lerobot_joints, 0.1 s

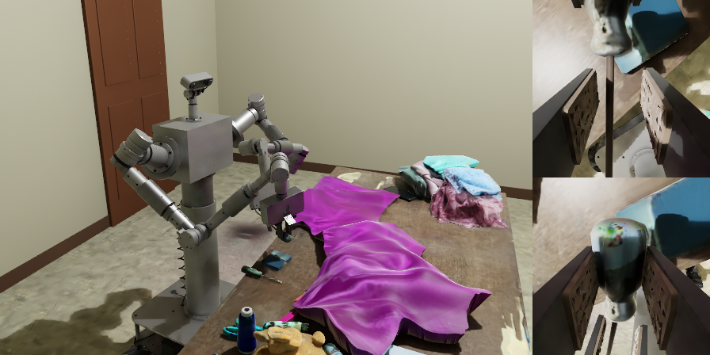R joints 150 -96 -77 -80 31 131 58, 550 -172 102, -4 22 -97, -44 -88 -18, 26. L joints 5 112 -43 -70 -47 95 -57, 490 -139 100, 28 -18 -94, -55 -83 0, 27. Torso joints 114. Base. Camera 1259 -1456 846, -49 80 -34, 85 52 0
{"right_j1.pos": 150.2, "right_j2.pos": -95.7, "right_j3.pos": -77.0, "right_j4.pos": -79.7, "right_j5.pos": 30.6, "right_j6.pos": 130.6, "right_j7.pos": 57.7, "right_grip.pos": 33, "left_j1.pos": 4.7, "left_j2.pos": 112.5, "left_j3.pos": -43.4, "left_j4.pos": -69.8, "left_j5.pos": -47.0, "left_j6.pos": 95.0, "left_j7.pos": -56.6, "left_grip.pos": 35, "t1.pos": 114.1, "forward.pos": 0.0, "left.pos": 0.0, "turn_left.pos": 0.0}

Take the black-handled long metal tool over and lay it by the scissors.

{"right_j1.pos": 150.2, "right_j2.pos": -95.7, "right_j3.pos": -77.0, "right_j4.pos": -79.7, "right_j5.pos": 30.6, "right_j6.pos": 130.6, "right_j7.pos": 57.7, "right_grip.pos": 19, "left_j1.pos": 4.6, "left_j2.pos": 112.5, "left_j3.pos": -43.6, "left_j4.pos": -69.7, "left_j5.pos": -47.0, "left_j6.pos": 95.0, "left_j7.pos": -56.6, "left_grip.pos": 58, "t1.pos": 114.1, "forward.pos": 0.0, "left.pos": 0.0, "turn_left.pos": 0.0}
